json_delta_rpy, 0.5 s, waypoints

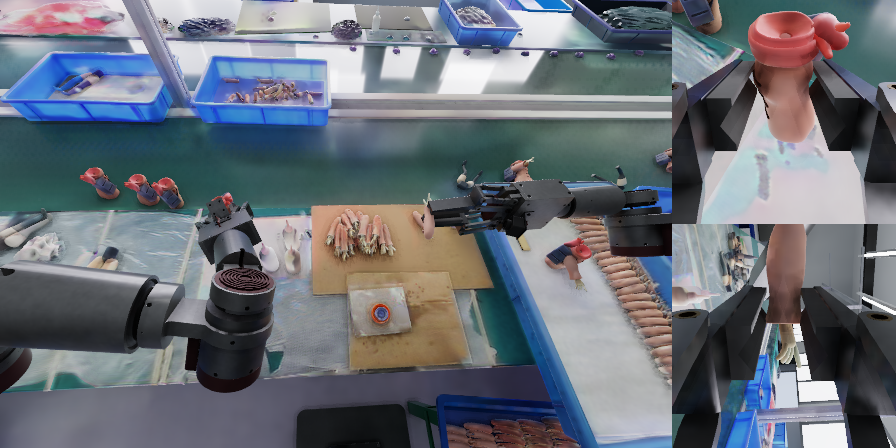R 441 -71 211, -6 100 -1, 9 2 100, 19. L 544 317 73, 70 36 -62, 47 -88 2, 31. Camera 205 115 563, 53 -6 -85, -5 -100 4

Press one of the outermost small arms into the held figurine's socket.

{"right": {"grip": 0.00}, "left": {"position": {"x": 54.7, "y": -142.3, "z": 10.5}, "rotation": {"roll": -0.4, "pitch": 0.9, "yaw": -32.0}, "grip": 0.00}}
